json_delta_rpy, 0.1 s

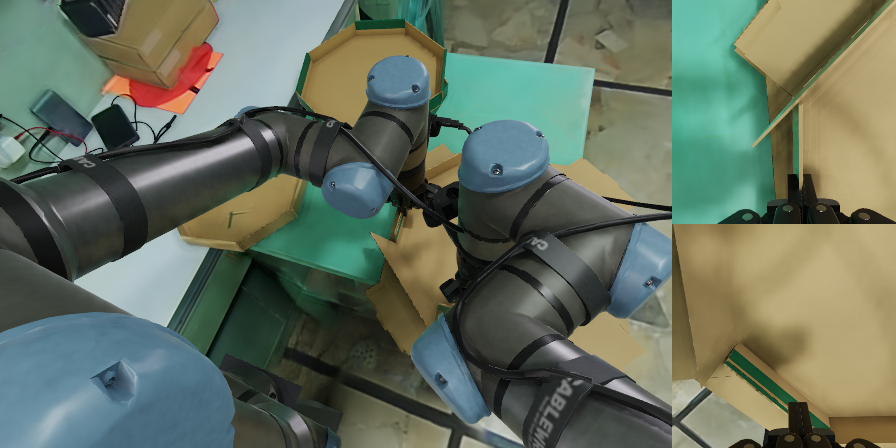R 300 -15 116, -10 -8 -99, 74 -68 -2, 0. L 432 150 74, 0 0 -100, 6 -100 0, 3. Camera 91 13 751, 35 32 -88, 37 -91 -18

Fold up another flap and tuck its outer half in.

{"right": {"position": {"x": -0.4, "y": 0.7, "z": 0.2}, "rotation": {"roll": 0.2, "pitch": -0.2, "yaw": -0.5}}, "left": {"grip": 0.01}}
